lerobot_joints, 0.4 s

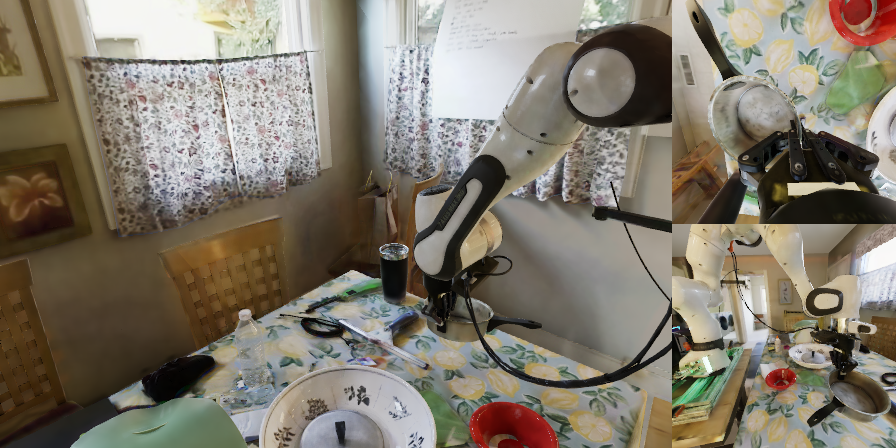R joints -11 29 -9 -121 -5 151 -11, 537 -207 120, -2 -10 -99, 3 99 -10, 8. Camera 160 553 707, 63 -69 -36, -75 -66 -6
{"j1.pos": -10.8, "j2.pos": 28.9, "j3.pos": -8.9, "j4.pos": -121.5, "j5.pos": -4.6, "j6.pos": 150.6, "j7.pos": -11.4, "grip.pos": 9}

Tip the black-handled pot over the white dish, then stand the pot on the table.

{"j1.pos": -5.9, "j2.pos": 36.0, "j3.pos": -13.9, "j4.pos": -121.1, "j5.pos": -10.4, "j6.pos": 159.4, "j7.pos": -6.5, "grip.pos": 0}
